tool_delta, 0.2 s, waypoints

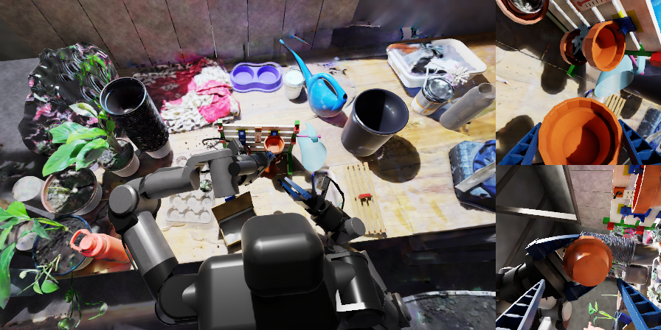R 108 900 323, -75 -32 58, -18 94 28, 81. L 47 884 369, 42 81 40, 64 -58 51, 78. Camera 1137, -2 92 39, 100 2 0

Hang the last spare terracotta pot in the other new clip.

R503503475499500500501 L581475532523521557459
